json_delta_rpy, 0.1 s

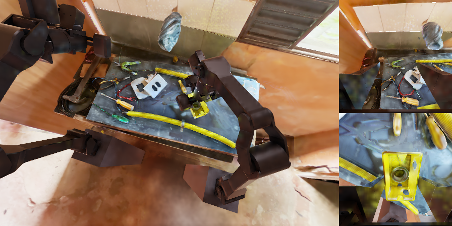R 306 -105 83, 0 0 -100, 61 -79 0, 63. L 350 302 273, 76 1 -66, 0 -100 -1, 86. Camera 37 -59 645, 32 10 -94, 28 -96 0

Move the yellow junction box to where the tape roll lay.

{"right": {"position": {"x": 5.1, "y": -22.7, "z": 0.4}, "grip": 0.26}}
